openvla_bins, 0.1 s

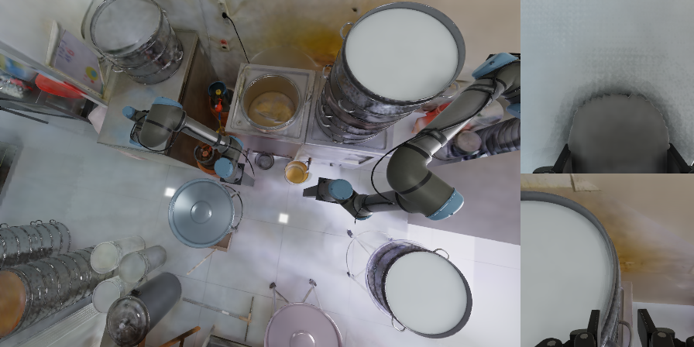R 906 -442 645, 13 -61 78, 99 9 -10, 35. L -801 -340 1364, 9 14 99, 96 -27 -5, 74. Camera 1308, -10 -14 -99

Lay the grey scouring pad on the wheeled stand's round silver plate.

128 128 128 128 128 128 101 128 128 126 128 128 128 96
